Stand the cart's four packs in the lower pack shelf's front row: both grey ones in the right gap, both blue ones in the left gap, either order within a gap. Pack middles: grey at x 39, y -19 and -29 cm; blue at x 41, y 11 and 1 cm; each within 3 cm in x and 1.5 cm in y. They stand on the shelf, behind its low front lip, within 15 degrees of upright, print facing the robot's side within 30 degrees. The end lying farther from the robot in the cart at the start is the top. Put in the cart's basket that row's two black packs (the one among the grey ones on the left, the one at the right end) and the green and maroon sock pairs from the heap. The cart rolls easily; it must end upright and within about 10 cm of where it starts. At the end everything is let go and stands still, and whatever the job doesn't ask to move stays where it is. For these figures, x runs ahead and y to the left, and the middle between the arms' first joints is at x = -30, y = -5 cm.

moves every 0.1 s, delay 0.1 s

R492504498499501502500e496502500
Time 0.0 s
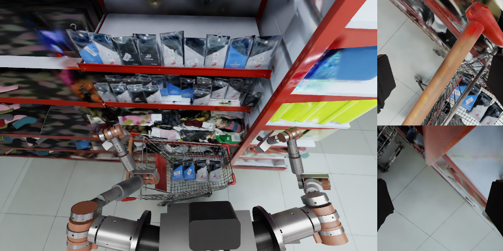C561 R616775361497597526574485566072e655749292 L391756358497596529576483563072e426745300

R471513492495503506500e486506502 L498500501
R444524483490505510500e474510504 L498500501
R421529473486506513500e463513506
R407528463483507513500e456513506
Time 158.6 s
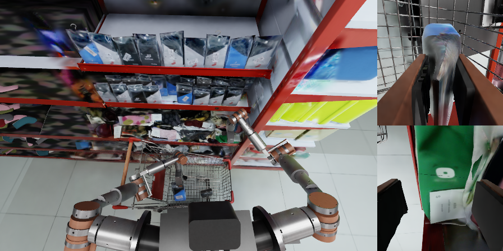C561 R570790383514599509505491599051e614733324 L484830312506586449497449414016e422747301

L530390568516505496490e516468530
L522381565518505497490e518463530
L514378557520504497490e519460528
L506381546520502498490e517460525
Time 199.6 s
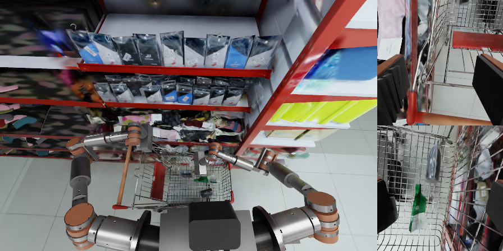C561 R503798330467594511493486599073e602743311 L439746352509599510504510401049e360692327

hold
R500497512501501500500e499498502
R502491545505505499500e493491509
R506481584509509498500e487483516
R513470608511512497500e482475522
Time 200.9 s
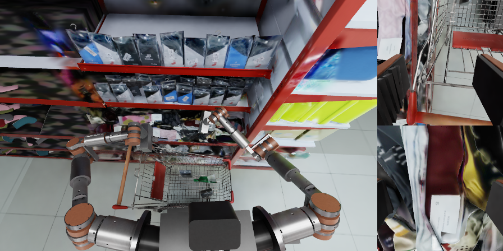C561 R517775402483590539518464591073e589723326 L439746352509599510504510401049e360692327

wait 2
R500502501
R500505503500499500500
R499507503
R499507503
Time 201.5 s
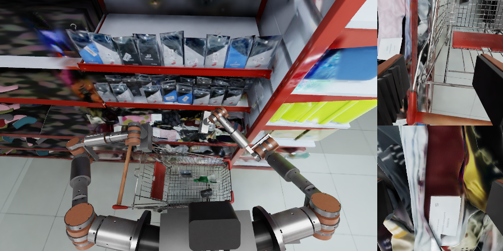C561 R517777403483590539517464592073e588723326 L439746352509599510504510401049e360692327

R498509503
R498511504
R499507503
R498508503
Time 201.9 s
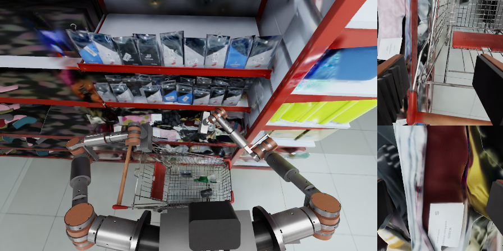C561 R516781404483591539517464592073e587723325 L439746352509599510504510401049e360692327

R498511505
R498512505
R498512504
R498510504
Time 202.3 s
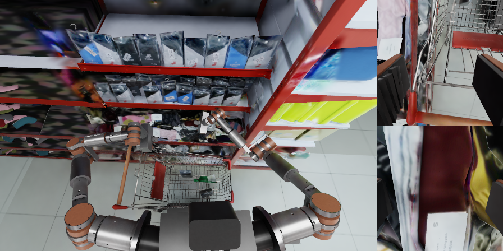C561 R515786406483590539517464592073e585722325 L439746352509599510504510401049e360692327

R498509503
R498507503
R499506502
R500504500500499500487
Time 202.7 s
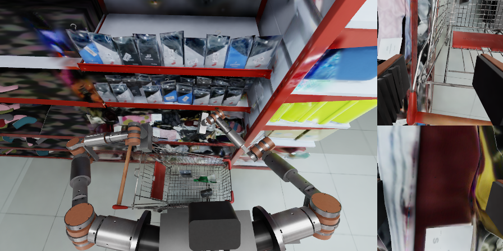C561 R514788407483590539517464592073e583721325 L439746352509599510504510401049e360692327

R499502499500500500487
R499503498500500500482
R499503498500500500485
R500504497500500500481
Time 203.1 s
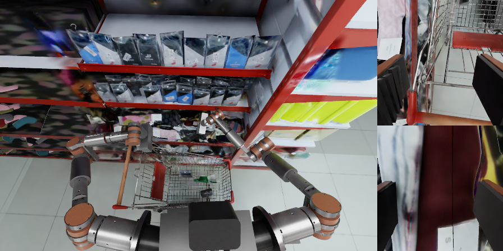C561 R514789407482590539516464592050e583721324 L439746352509599510504510401049e360692327

R500503498500500500484
R500504498500500500480
R500502497500500500484
R500503498500500500474
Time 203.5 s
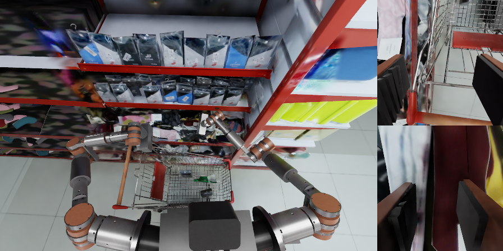C561 R514790406482590539516464592023e583722324 L439746352509599510504510401049e360692327

R500501499500500500478
R500500500500500500491
R500500500500500500491
R500501499500500500491
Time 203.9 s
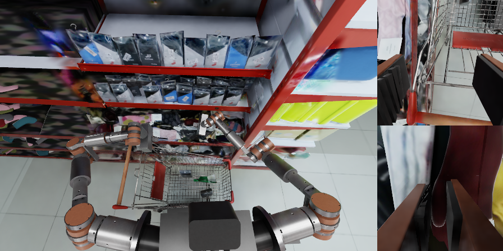C561 R514791406482590539516464592010e583722324 L439746352509599510504510401049e360692327

R500495499
R500489498
R500486499
R500486499
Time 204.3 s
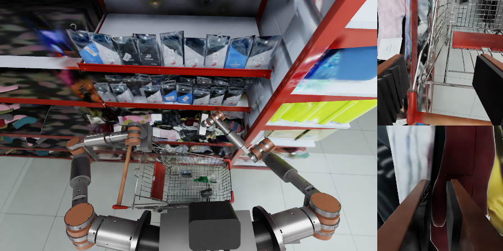C561 R514788405482591539516464592010e584723324 L439746352509599510504510401049e360692327

R500486498
R499487497
R499487496
R499487496
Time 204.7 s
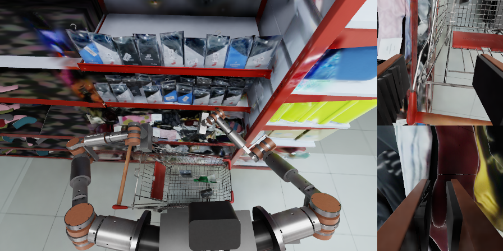C561 R514782403482591539516464592010e585722325 L439746352509599510504510401049e360692327

R499487495
R498488494
R498488495
R499488495
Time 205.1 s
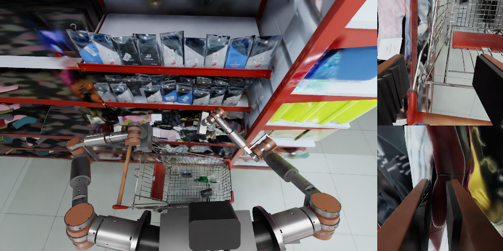C561 R513777401482591539516464592010e586722325 L439746352509599510504510401049e360692327

R499487495
R498487495
R498492497
R499498499
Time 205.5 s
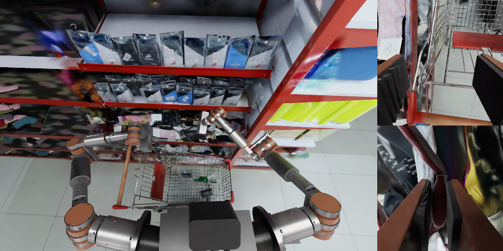C561 R513773399482591539516464592010e587722325 L439746352509599510504510401049e360692327

hold
hold
hold
hold
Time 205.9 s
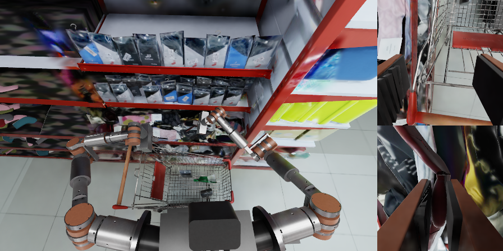C561 R513772399482590539516464592010e587722325 L439746352509599510504510401049e360692327

R501500496498500500491e502501500
R504500484495501502491e506506499
R508498467491502503491e513513496
R514498451487501503491e518517494
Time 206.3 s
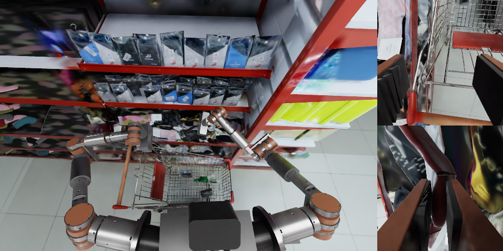C561 R515772392481593532518471594010e590725325 L439746352509599510504510401049e360692327

R519496440485500503491e523520492
R527495429484500501491e526522490
R534494423484498499491e527523488
R542493420485496497491e528522487
